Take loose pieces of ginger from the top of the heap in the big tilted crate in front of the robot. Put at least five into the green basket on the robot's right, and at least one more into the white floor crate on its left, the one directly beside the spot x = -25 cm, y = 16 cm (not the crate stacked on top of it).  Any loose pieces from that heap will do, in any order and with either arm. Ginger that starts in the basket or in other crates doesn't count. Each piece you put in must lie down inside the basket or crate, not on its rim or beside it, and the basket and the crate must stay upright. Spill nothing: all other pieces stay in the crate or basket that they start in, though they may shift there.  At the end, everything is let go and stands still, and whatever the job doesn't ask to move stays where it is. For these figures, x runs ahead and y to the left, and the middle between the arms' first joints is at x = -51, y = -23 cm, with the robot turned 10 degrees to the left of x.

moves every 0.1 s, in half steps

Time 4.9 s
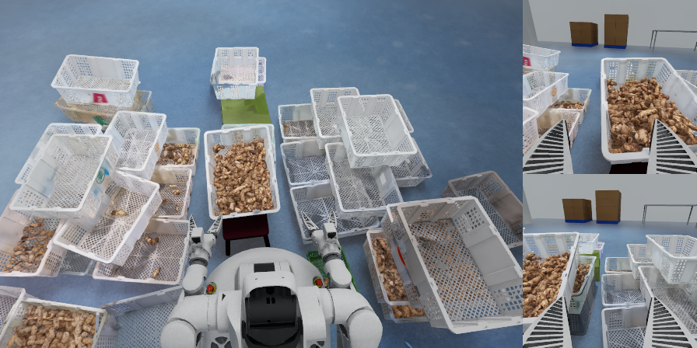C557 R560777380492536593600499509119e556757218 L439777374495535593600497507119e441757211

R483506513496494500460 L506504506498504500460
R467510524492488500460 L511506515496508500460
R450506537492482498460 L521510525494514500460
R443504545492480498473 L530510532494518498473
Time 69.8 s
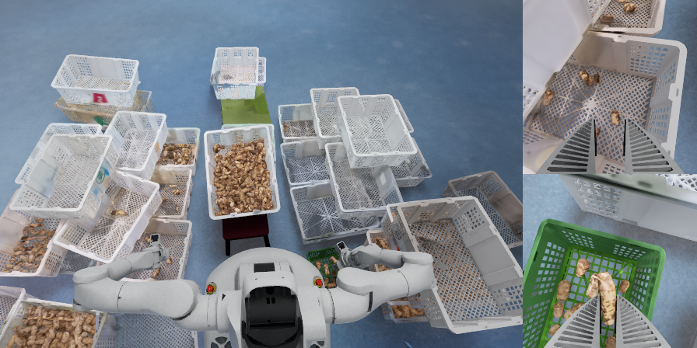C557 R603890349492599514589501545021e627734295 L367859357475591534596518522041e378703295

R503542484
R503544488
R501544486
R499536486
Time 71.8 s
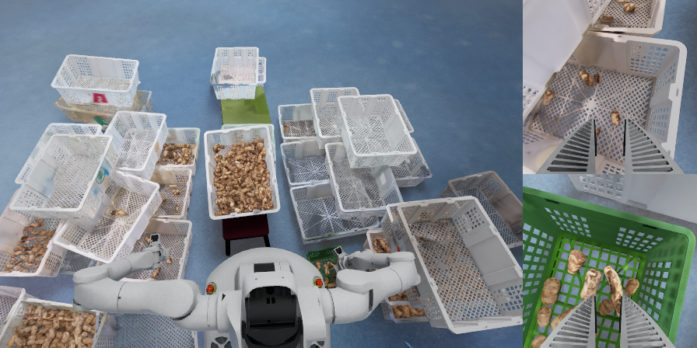C557 R603905347492599513589501546036e622743298 L367859357475591534596518522041e378703295

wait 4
R500476500
R500454500
R502422506
R499400510
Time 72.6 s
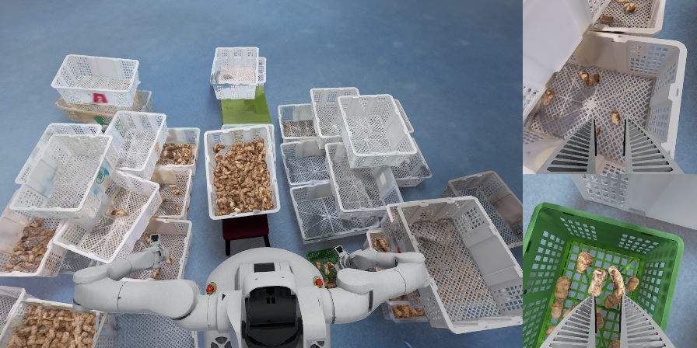C557 R602894346492599513589501546036e626737295 L367859358475591534596518522041e378703295

R485390519500498498506
R474388529502494498506
R454394537504492500500
R446402539504492500500
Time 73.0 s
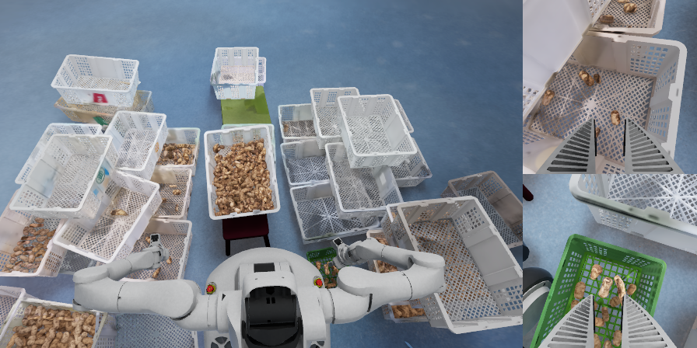C557 R595874350492599514587500549041e630727292 L367859358475591534596518522041e378703295

R436408540504490500500
R434410540502490500500
R430410540502490500500
R429410542504490500500
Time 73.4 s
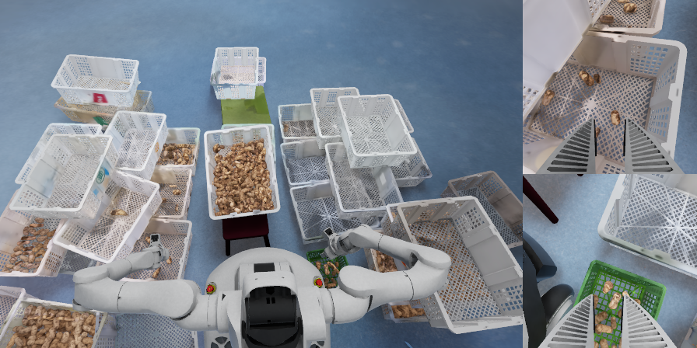C557 R581856357491599514584500555041e630723295 L367859358475591534596518522041e378703295

R430412540504488500500
R430412540504488500500
R430412540504488500500
R427410542504488500500
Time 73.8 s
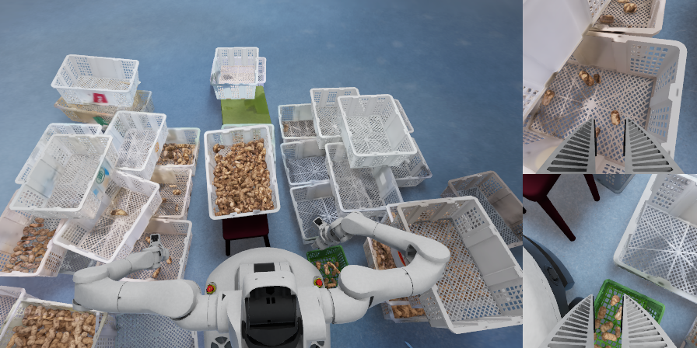C557 R567839364489598515580499560041e629722303 L367859358475591534596518522041e378703295

R427410542504488498500e479506559
R427410542504488498500e474506565
R429428514498488500500
R430420528500488500500
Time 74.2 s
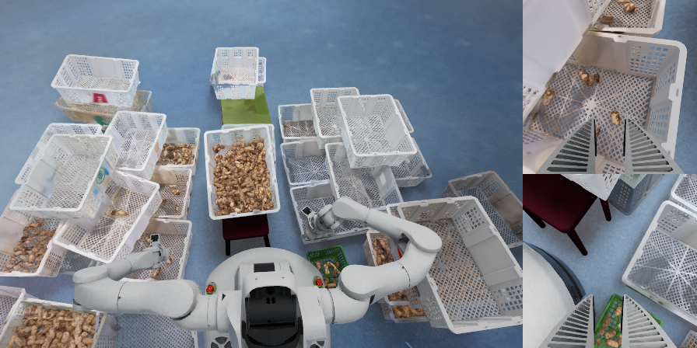C557 R553822370488598515575499566041e624722315 L367859358475591534596518522041e378703295

R431414544504488500500
R431416546506488500500
R438432540506490498500
R442444539504492498500
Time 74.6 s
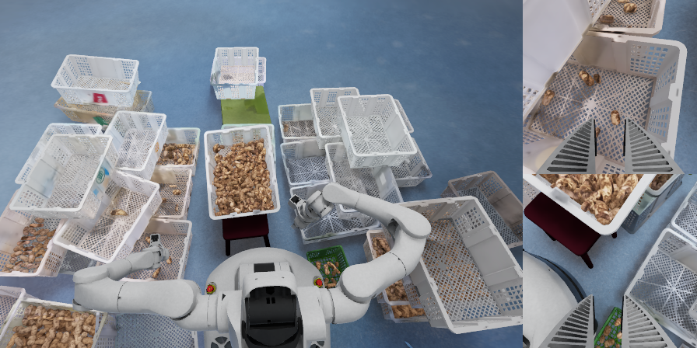C557 R540808377487598517571497570041e617718328 L367859358475591534596518522041e378703295

R442458533502492500500e461456556
R442464533502492500500e461450552
R435458546506492500500
R434468540506492500500
